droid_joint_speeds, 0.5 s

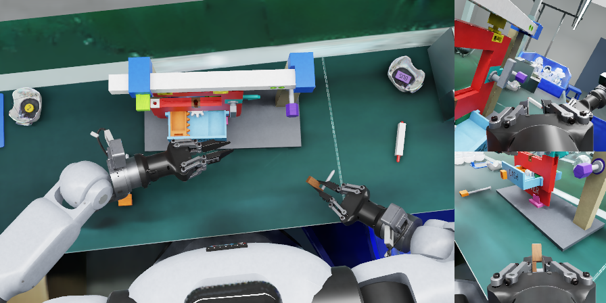R joints -97 -14 -15 125 37 32 16, 222 -221 78, 55 61 -57, 77 -64 6, 16. L joints 61 -32 6 -116 -60 11 33, 311 -23 192, 18 -97 -15, -86 -23 45, 21. Camera 120 -3 1273, 17 -2 -99, -11 -99 0

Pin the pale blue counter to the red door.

[-0.03, 0.82, -0.08, 0.06, -0.45, -0.05, 0.67, 1.00, 0.06, -0.42, 0.17, 0.01, -0.11, 0.45, -0.49, 0.76]
